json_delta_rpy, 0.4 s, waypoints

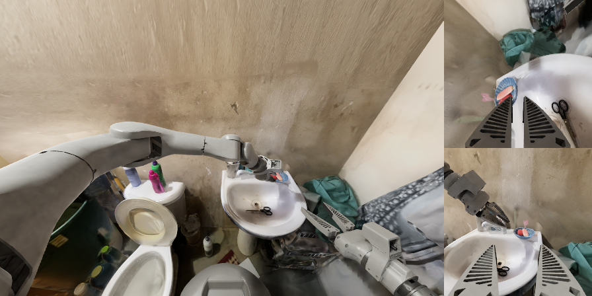R 341 -358 135, 95 19 -26, 19 -98 0, 93. L 530 -261 119, 32 -63 -71, -82 19 -53, 23. Base. Camera 50 24 619, 84 0 -54, 0 -100 0

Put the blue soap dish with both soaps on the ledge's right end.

{"right": {"position": {"x": 0.0, "y": 0.1, "z": -0.1}, "grip": 0.79}, "left": {"position": {"x": -1.4, "y": 4.1, "z": 2.5}, "rotation": {"roll": 0.0, "pitch": 0.1, "yaw": 0.1}, "grip": 0.20}}
